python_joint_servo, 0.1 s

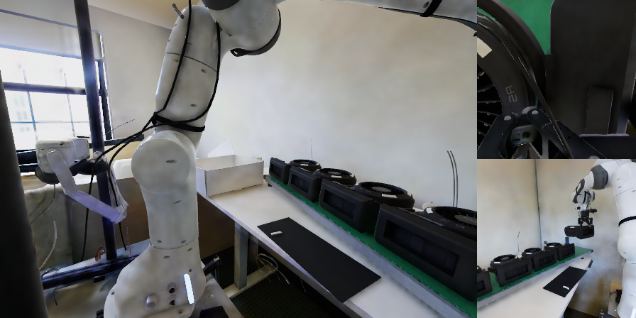R joints -18 16 -38 -95 12 107 -129, 394 -491 283, 1 1 -100, -95 32 -1, 78. Camera -75 -438 381, 48 85 -20, 87 -49 1
arm.servo_j([-0.312, 0.276, -0.669, -1.662, 0.205, 1.875, -2.253])
arm.gripper.move(0.078)

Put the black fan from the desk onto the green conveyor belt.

arm.servo_j([-0.408, 0.495, -0.605, -1.519, 0.329, 1.945, -2.379])
arm.gripper.move(0.065)
